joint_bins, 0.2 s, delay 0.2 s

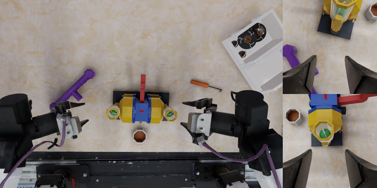R joints 13 80 62 -47 -53 -61, 268 -126 170, 6 84 -54, 100 -8 0, 61. L joints 0 79 57 -50 55 68, 270 188 143, 16 -82 -55, -97 -22 4, 52. Camera 401 23 783, -11 -3 -99, 0 -100 3

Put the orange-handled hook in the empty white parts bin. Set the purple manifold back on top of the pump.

130 137 144 114 144 127 175 137 126 122 133 121 123 146
